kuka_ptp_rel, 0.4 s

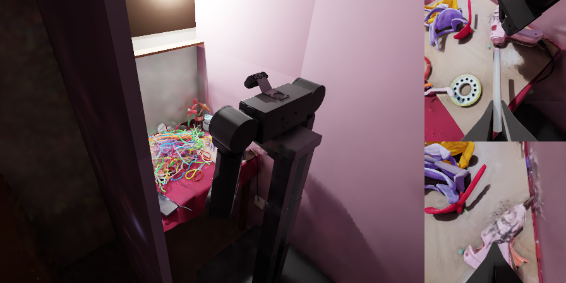R joints -2 6 -3 -94 -5 -1 66, 415 -257 41, 51 -4 -86, -6 -100 0, 0. L joints 5 -1 -56 96 4 13 -53, 302 -128 70, 50 -48 -72, -69 -72 0, 9. Camera -491 696 944, 63 -53 -56, -64 -77 0

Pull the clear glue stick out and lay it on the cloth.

R: PTP_REL {A1 0.35, A2 0.11, A3 -0.15, A4 -4.20, A5 -0.36, A6 0.02, A7 1.10}
L: PTP_REL {A1 -1.81, A2 -2.42, A3 1.21, A4 2.73, A5 -0.34, A6 2.18, A7 0.26}
L: GRIP(0.0)
